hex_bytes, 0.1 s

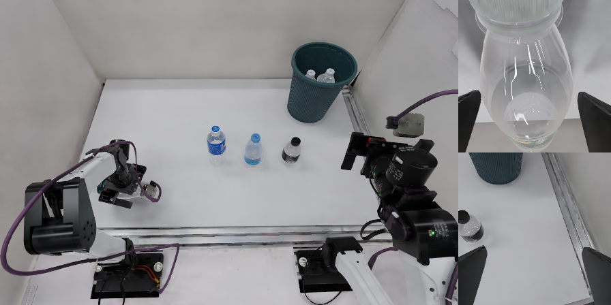R 349 518 319, 25 31 92, 97 -12 -22, 93. L -383 820 352, -16 99 4, -19 1 -98, 94. Camera 854, 0 86 52, 100 -1 0

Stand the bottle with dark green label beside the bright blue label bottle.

8008008008008008000258067FF803800800800010
